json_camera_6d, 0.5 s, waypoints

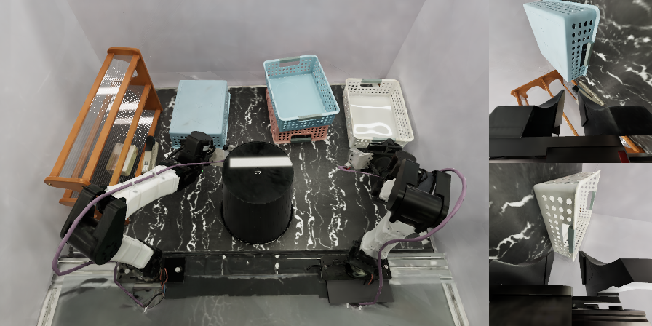R 483 -51 1017, 7 -63 78, 2 -78 -63, 54. L -181 -59 979, -1 -40 92, 2 92 40, 25. Camera 940, -2 -51 -86
{"right": {"position": [0.483, -0.051, 1.017], "rotation": [-0.998, -0.058, 0.037, 0.022, -0.776, -0.630], "gripper": 0.054}, "left": {"position": [-0.181, -0.059, 0.979], "rotation": [1.000, -0.021, 0.002, 0.018, 0.917, 0.397], "gripper": 0.025}}

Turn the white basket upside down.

{"right": {"position": [0.491, -0.078, 1.030], "rotation": [-0.996, -0.067, 0.064, 0.010, -0.763, -0.646], "gripper": 0.054}, "left": {"position": [-0.181, -0.059, 0.979], "rotation": [1.000, -0.022, 0.001, 0.020, 0.917, 0.399], "gripper": 0.026}}
